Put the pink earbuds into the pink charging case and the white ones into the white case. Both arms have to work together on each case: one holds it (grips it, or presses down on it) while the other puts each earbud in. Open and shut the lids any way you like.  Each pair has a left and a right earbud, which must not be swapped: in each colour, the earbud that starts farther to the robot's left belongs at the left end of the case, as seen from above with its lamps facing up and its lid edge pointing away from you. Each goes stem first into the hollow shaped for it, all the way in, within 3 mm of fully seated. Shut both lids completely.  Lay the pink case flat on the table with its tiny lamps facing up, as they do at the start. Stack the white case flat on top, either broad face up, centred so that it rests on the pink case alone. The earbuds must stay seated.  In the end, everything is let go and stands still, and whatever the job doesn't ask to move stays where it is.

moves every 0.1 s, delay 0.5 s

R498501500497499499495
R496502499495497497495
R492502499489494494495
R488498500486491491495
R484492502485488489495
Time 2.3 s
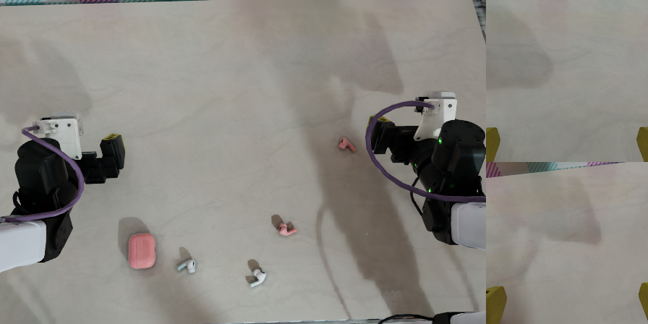C566 R572680357491542590599509506093 L427685348499550587600497503094

R482493499483486488495
R483499495481486488495
R483503492479485488495
R484504490478484488495
R484506490478484489495
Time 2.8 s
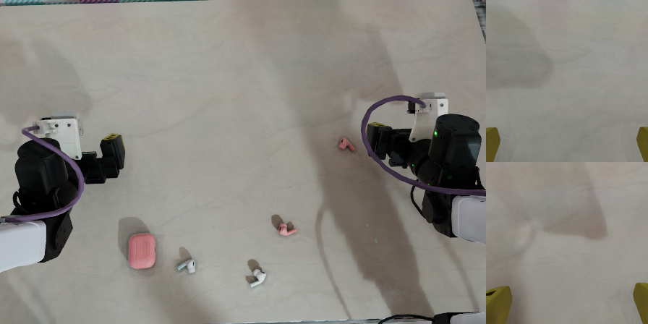C566 R570683356489555583599504511083 L427685348499550587600497503094

R484510488476483489495
R484513486475483489495
R484512485475482490495
R484510485476482490495
R485509484476482491495
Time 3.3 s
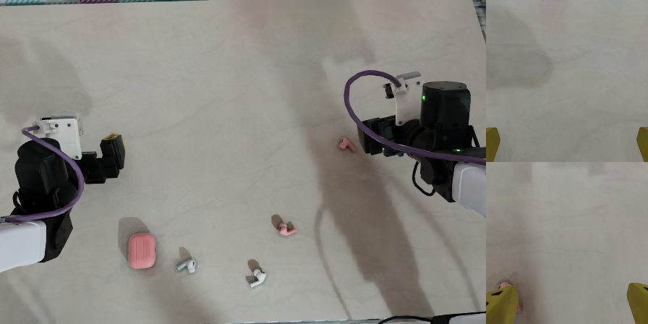C566 R564681357486573567596493527074 L427685348499550587600497503094

R486508484478483492495
R490506484482486494495
R492506484483487495495
R491505485483488495495
R489503488483487495495
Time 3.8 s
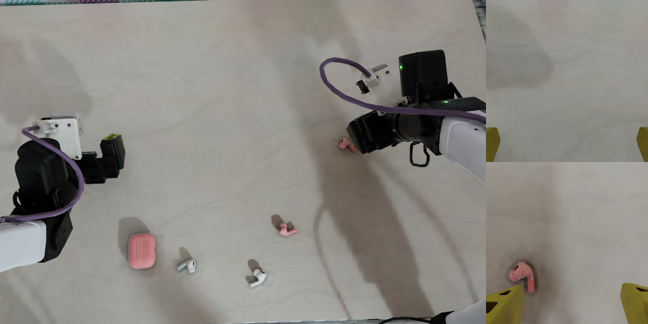C566 R559684356485588545588491546066 L427685348499550587600497503094

R489502487485488496495
R492502486486489496495
R496501486489492497495
R498501488491495498495
R498500490493497499495
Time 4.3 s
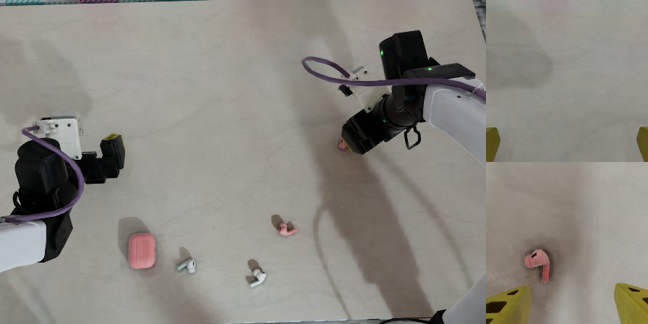C566 R555687355487596526580494560057 L427685348499550587600497503094

R498499492495497499495
R498499494496498499495
R498498494496498500495
R498499495497498500495
R498500496
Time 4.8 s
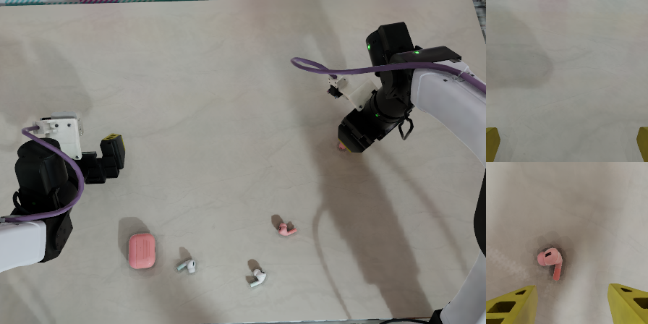C566 R553687354488598516574498567048 L427685348499550587600497503094

R498500497
R499500499
hold
hold
hold
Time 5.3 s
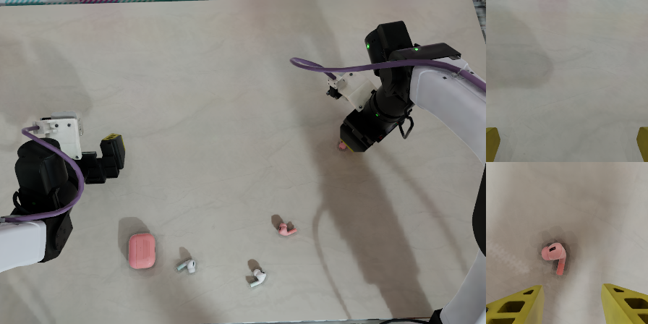C566 R553687353489598513573499569039 L427685348499550587600497503094

R496500500500504500500
R493501500500507500500
R489506500500512500500
R487510501500515500500
R492515503501514500500
R498518504501511499500
R502518505502508499500
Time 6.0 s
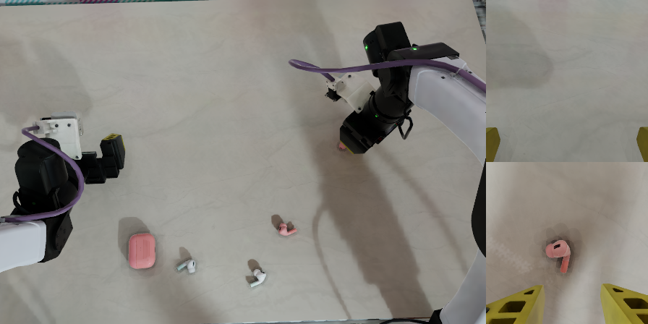C566 R552687352489599512573500569039 L427685348499550587600497503094

R503518504502506498500
R503517503502505498500
R503516503502504498500
R502516503502503498500
R503516502502503498500
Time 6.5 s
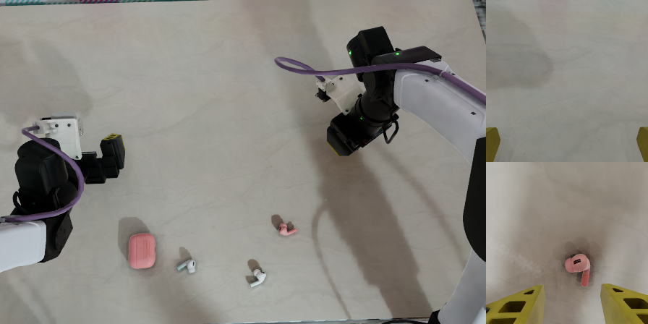C566 R548690351489599511579502562039 L427685348499550587600497503094

R503514502502503498500
R503511501501503498500
R503509501501503498500
R503508501501503498500
R503506501502503498500
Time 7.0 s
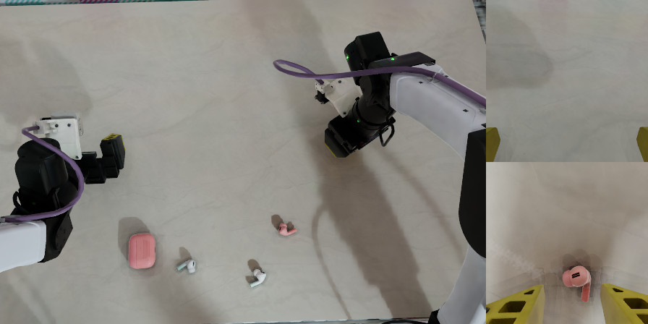C566 R547694352489599511580502560039 L427685348499550587600497503094

R503506501502503498500
R503506500501503498500
R503503500
R502501501
hold
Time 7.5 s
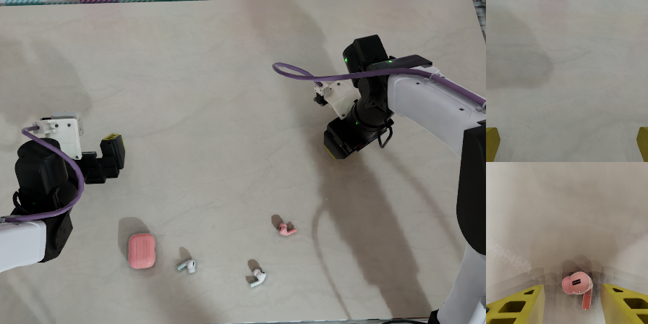C566 R547695352489599511580502560039 L427685348499550587600497503094

hold
hold
hold
hold
R500500500
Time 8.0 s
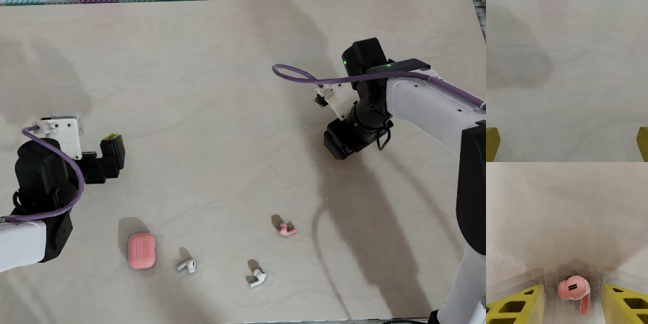C566 R548696352490599513581501558039 L427685348499550587600497503094

R500501500
R500501501
hold
R500501501500499500495
R500501501500499500495
R500501501500499500495
R500501501500499500495
R500500502501499500495
R500499502501500500495
R500499502501500500495
R500499501501500500495
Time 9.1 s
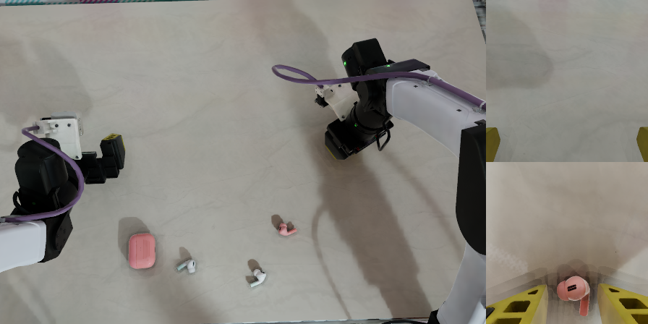C566 R548697352491599512582500558033 L427685348499550587600497503094

R500499501500500500495
R500499501500500500495
R500499501500500500495
R500499500500500500495
R500499501500500500508
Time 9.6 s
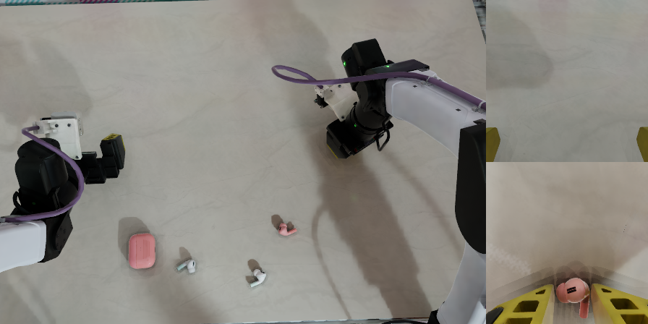C566 R548697352491599512582500558023 L427685348499550587600497503094

R499490500
R499480500
R489467498500496500500
R478455496501492500500
R466458490500487500500
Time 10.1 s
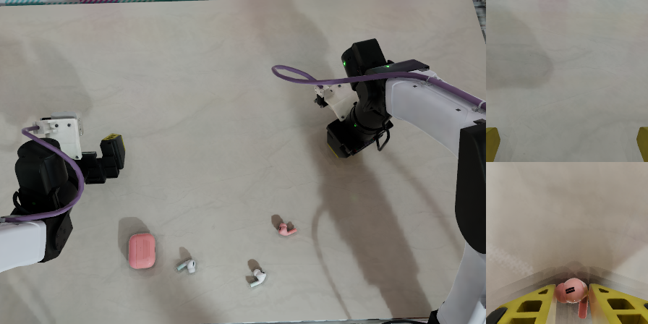C566 R548697352491599512582500558022 L427685348499550587600497503094

R460465484500484500500
R460471481499483500500
R460475482500483500500
R460477484500483501500
R459480485500483501500
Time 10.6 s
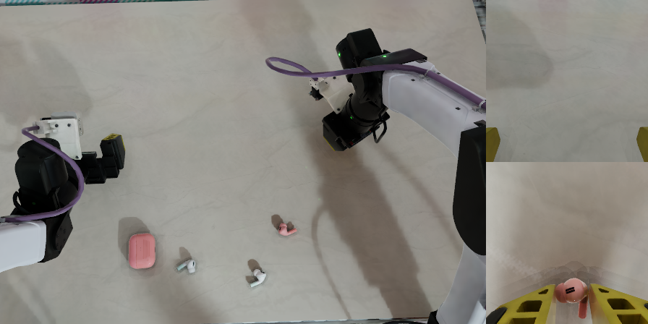C566 R542690354490599513578500563022 L427685348499550587600497503094

R459486485499483500500
R458492484498483500500
R459498483496483499500
R460501482496483499500
R459501483497482499500
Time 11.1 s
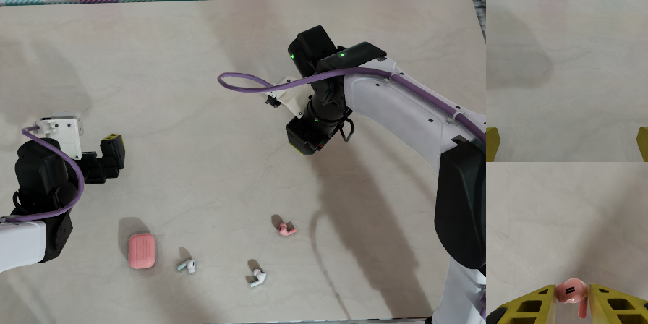C566 R526684349488599512563499578022 L427685348499550587600497503094

R459501483497482500500
R459502483497482500500
R459504483496483500500
R459506482496482500500
R459508482496482500500
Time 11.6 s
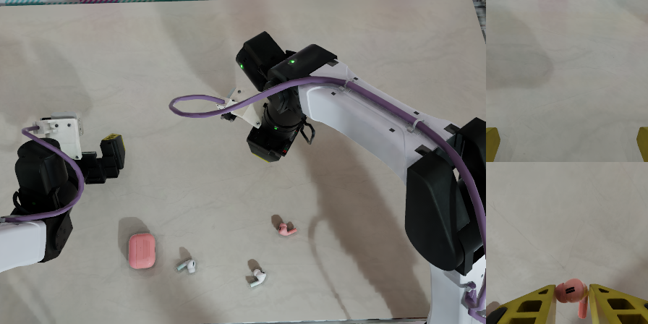C566 R508683344485598510544497590022 L427685348499550587600497503094

R462509481496483500500
R467509482496485499500
R477506485495488499500
R484508487495491500500
R489509488495493500500
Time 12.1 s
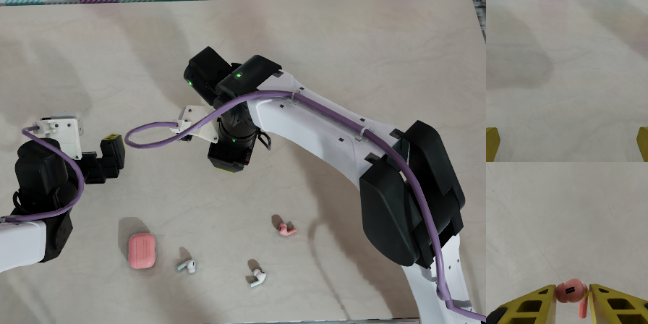C566 R489686340484598507520496598022 L427685348499550587600497503094

R491510488496494500500
R491507490496495500500
R492506491497496501500
R494505494497498502500
R496506494497498502500
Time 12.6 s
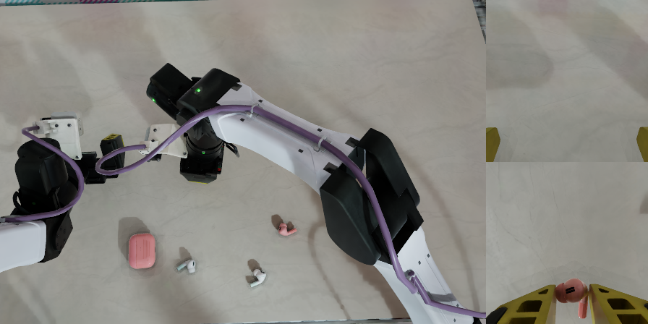C566 R479690337483599505507497600022 L427685348499550587600497503094

R497509493497499501500
R497510493497499501500
R497512493496499501500
R497513493496499501500
R498512493496499501500
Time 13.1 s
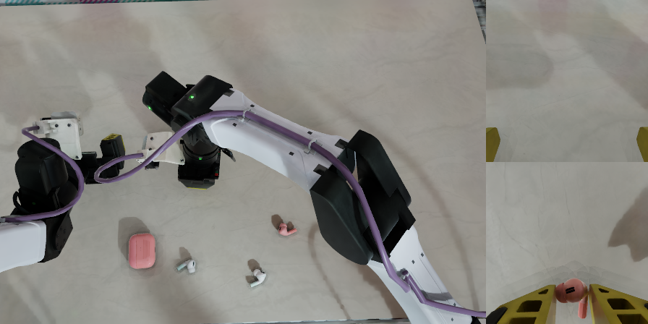C566 R477693335485599503503498600022 L427685348499550587600497503094

R498510492496499501500
R498508492496499501500
R498507493497499501500
R498507493497499501500
R498507493496499501500
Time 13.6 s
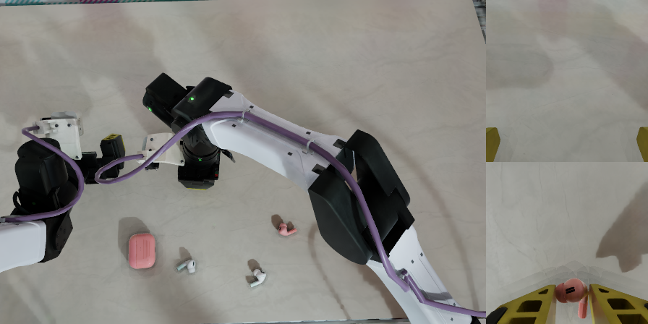C566 R477694335485599503503498600022 L427685348499550587600497503094

R498505494497499501500
R498503495
R499502497
R500501498
hold
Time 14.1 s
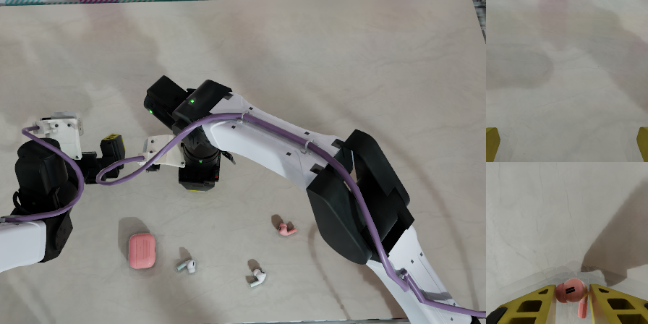C566 R477696335484599502503499600022 L427685348499550587600497503094

hold
hold
hold
hold
R500499500500500499514
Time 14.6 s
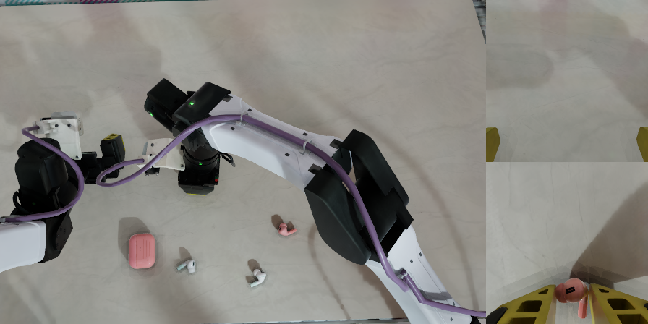C566 R477697334484599500503501600022 L427685348499550587600497503094

R500499500500500499512
R500498501500500500506
hold
R500499501
R499498501
R501488501
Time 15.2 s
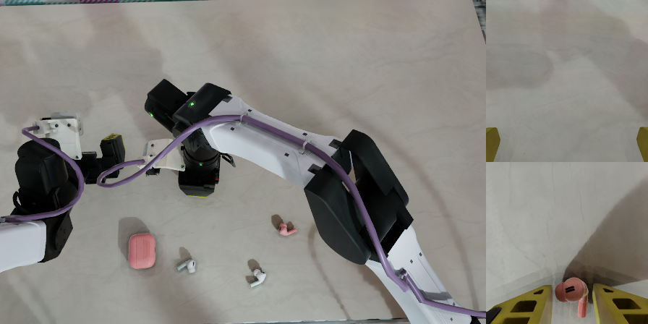C566 R477697333484599500502501600031 L427685348499550587600497503094

R502478501
R502460497501500502500
R504446491501500504500
R500445479501499511540
R492442468502499518540
R489450471503499518534
R479461471504499523514
R473473471503499527507
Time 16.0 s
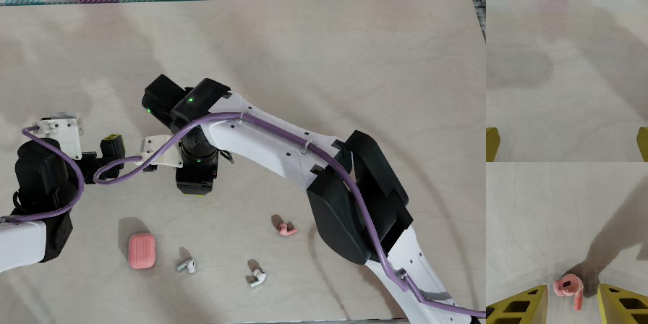C566 R476694334483599500502500600034 L427685348499550587600497503094

R480480477502500522500
R473477478503500526500
R468475479504499530500
R474476480503499527500
R472477482503499526500
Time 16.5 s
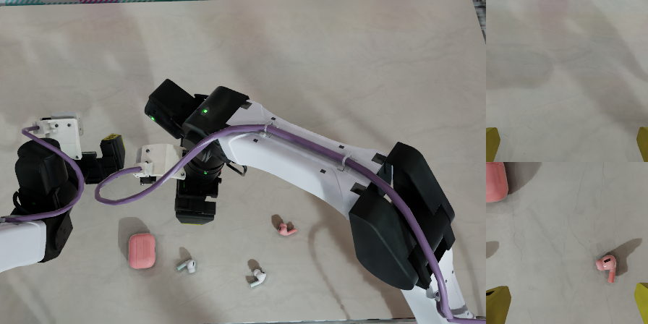C566 R476683322471596498498502600087 L427685348499550587600497503094

R472476488503499525500
R476479487503499523500
R478478489503499521500
R479475492503499520500
R482471497503500517500
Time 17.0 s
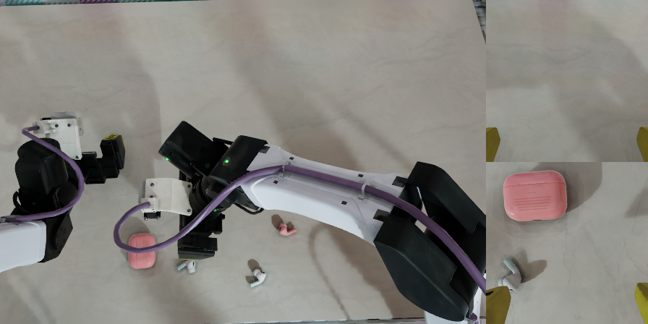C566 R473686309454588493494504600087 L427685348499550587600497503094

R485471498503500516500
R487473497503500515500
R488476495502500514500
R488477494502500513500
R488477494502500514500
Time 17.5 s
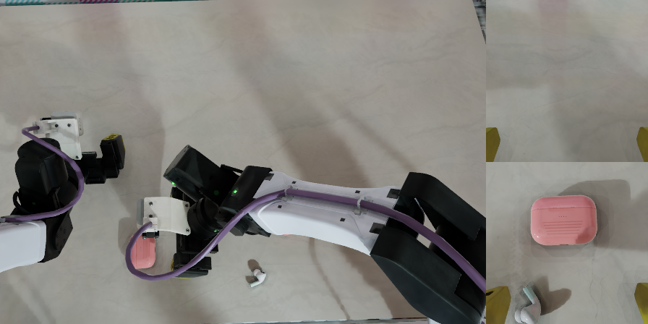C566 R468690303441580491490504599087 L427685348499550587600497503094

R489477496502500513500
R491475498502500511500
R491472501502501510500
R492473501502501510500
R492474501502501509500
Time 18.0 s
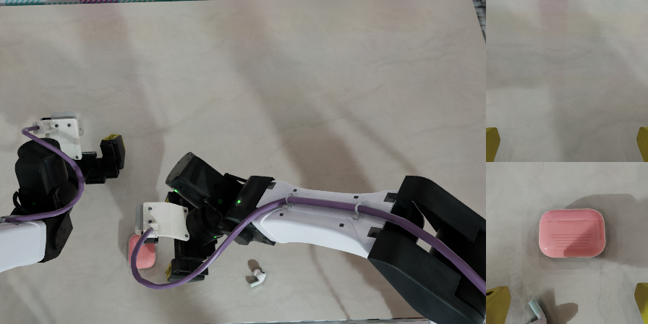C566 R467690301436576490489503599087 L427685348499550587600497503094

R493474501502501509500
R494477501502501508500
R496485501501500505500
R498494500
hold
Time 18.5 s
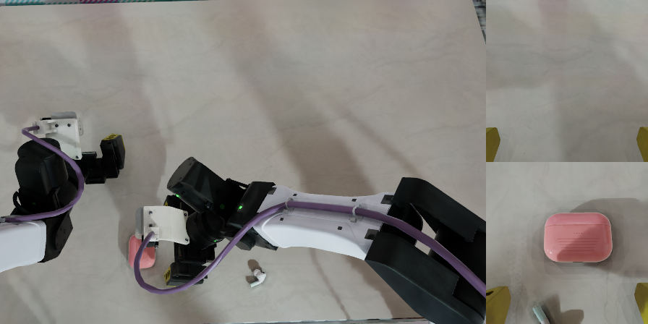C566 R466691300434574490488503599087 L427685348499550587600497503094

R501503500
R501503500
R501502500
R501503500
R501503500
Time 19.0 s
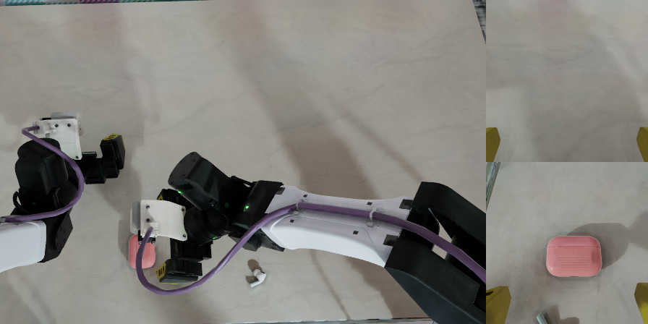C566 R464684300428569491489501599087 L427685348499550587600497503094

R501502500
R501502500
R501503500
R501502500
R501502500
R501502500
R501502500
R501502500
R501502500
R501502500
R501502500
R496506501
R491511501500501500500
R485517502
R480519502
R477514505501503502500
R478504509503503504500
R479500511504504505500
R481500511504504504500
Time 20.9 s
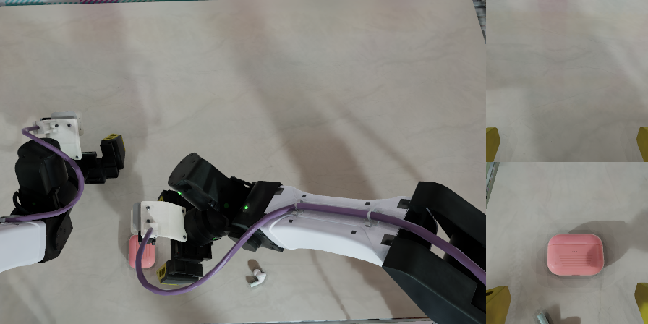C566 R464686300429570490488502599087 L427685348499550587600497503094

R483503510503503504500
R484504509503503503500
R485503509503503503500
R484502508503503503500
R484502508503503504500
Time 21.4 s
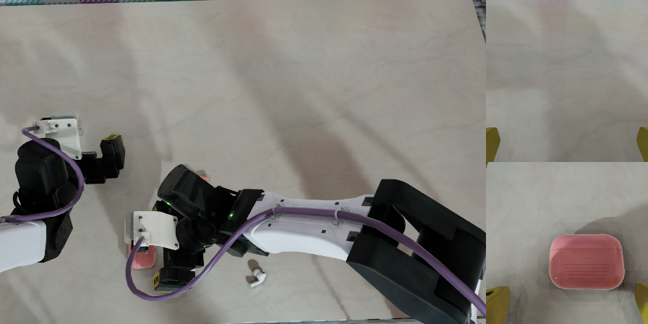C566 R461692298431571488488504599087 L427685348499550587600497503094

R485501508503503504500
R488500509503503503500
R489498509504503503500
R489497509504503503500
R489497509503503503500
